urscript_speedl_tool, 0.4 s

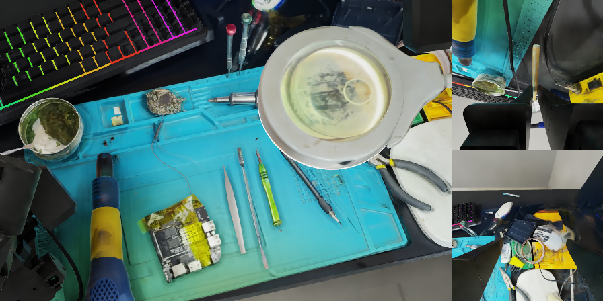R 257 545 460, -12 66 75, 99 0 16, 86. L -261 716 270, -22 81 54, -78 18 -59, 5. Camera 792, 0 89 45, 100 -1 0

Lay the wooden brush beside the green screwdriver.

speedl(in_tool([0.000, 0.000, 0.000, 0.00, 0.00, 0.00]), a=5) # right
rq_move(0) # right
speedl(in_tool([0.009, -0.111, 0.001, 0.18, 0.02, -0.01]), a=5) # left
rq_move(251) # left
